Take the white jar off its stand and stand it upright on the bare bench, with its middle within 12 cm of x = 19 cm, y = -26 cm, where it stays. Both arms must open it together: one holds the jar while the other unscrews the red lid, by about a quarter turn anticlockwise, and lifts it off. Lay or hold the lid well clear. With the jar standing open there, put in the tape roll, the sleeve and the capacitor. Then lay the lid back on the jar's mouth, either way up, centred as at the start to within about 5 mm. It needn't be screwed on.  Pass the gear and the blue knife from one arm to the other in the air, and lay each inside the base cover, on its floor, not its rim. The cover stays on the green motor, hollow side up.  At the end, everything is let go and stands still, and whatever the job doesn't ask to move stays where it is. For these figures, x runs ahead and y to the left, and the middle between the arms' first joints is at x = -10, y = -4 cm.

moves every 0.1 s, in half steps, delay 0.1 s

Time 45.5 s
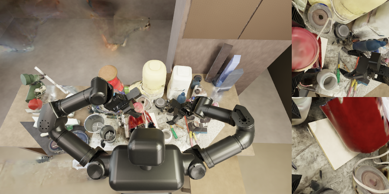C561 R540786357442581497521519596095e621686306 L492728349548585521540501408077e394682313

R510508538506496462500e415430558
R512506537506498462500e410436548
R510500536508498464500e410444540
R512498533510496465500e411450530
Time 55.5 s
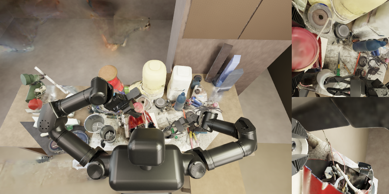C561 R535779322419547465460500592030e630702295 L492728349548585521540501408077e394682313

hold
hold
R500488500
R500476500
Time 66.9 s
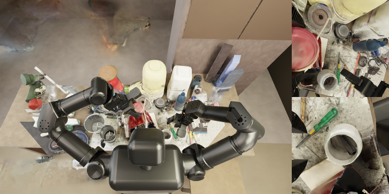C561 R552778345474596511410472534050e607657297 L492728349548585521540501408077e394682313

R697532637496580458500e463508558
R704518618498580458500e461514560
R693504593498574462500e463518556
R670492572498566466500e464520552
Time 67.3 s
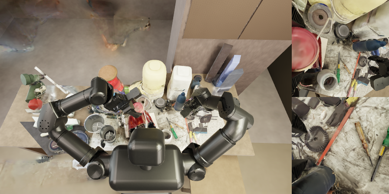C561 R592782372510599513440496580050e599658308 L492728349548585521540501408077e394682313

R637484552499554472500e468520546
R596484534501540480500e476516533
R555490519501524488500e487512521
R520498505500508494500e494506510
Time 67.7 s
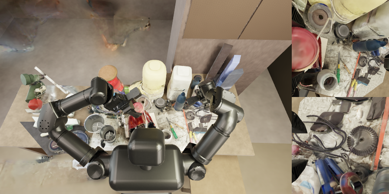C561 R616779382531595505472504596050e593661316 L492728349548585521540501408077e394682313

R504502500
hold
R500504498
hold
hold
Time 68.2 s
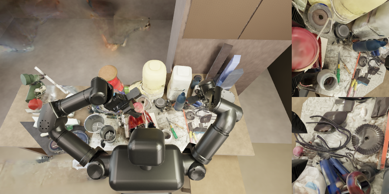C561 R618779382532595505474504597050e593662317 L492728349548585521540501408077e394682313

hold
R508500502500506500500e500504504
R529494513500522496500e495512514
R553488522502540492500e487524527
R563486529506552490500e482534537
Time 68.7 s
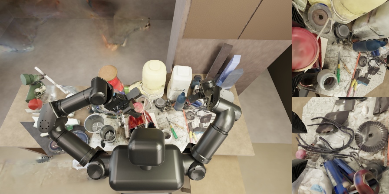C561 R622778383534594500486505599050e592664319 L492728349548585521540501408077e394682313

R561486529506560490500e478542541
R545490526504562494500e478548543
R525494525506558500500e478550541
R505498524506550504500e480546535
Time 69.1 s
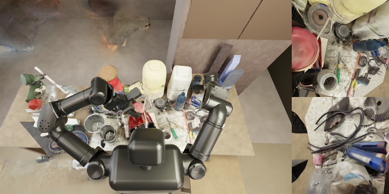C561 R632776388535593487530502595050e588672327 L492728349548585521540501408077e394682313

R497500518504538504500e483538527
R497502514504522502500e491524516
R500500506502508500500e496510506
hold
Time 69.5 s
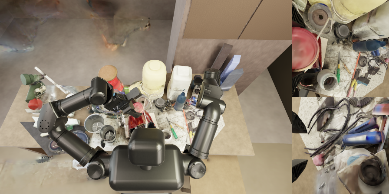C561 R631776391529594482551500586050e585678332 L492728349548585521540501408077e394682313

hold
hold
hold
R500500496500486506471
R500500492500470510471
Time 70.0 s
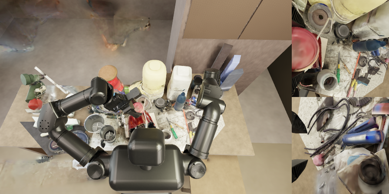C561 R631776392529594483550500587046e585677331 L492728349548585521540501408077e394682313

R503498484503464512478
R499498484503464512492
R499498484503464512500
R499498486502464510500
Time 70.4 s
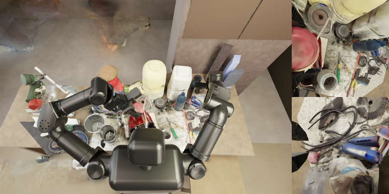C561 R631776390525596492525502597021e591671325 L492728349548585521540501408077e394682313

R497498486502464510500
R496498490502464510500
R494498490504464508500
R492498492504464506500
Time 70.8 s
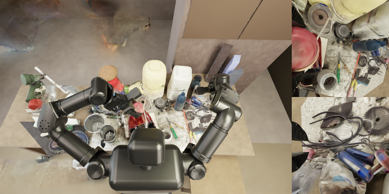C561 R630775388521598500497501600021e596668320 L492728349548585521540501408077e394682313

R488500493502464506500
R486500495502464506500
R484500497502464506500
R484500499504464506500
